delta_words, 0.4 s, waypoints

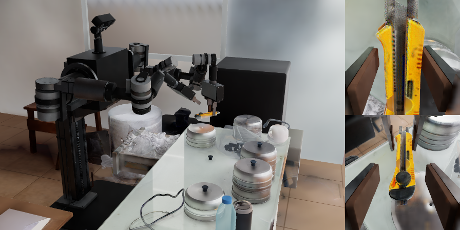R 124 635 1948, 66 65 38, 49 0 -87, 37. L 212 713 1997, 0 100 0, 50 0 -87, 33. Camera 852, 0 34 94, 100 0 0

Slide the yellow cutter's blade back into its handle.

R left 16 up 38 near 9 tipaway 0 open 1 L right 0 tipaway 0 close 33
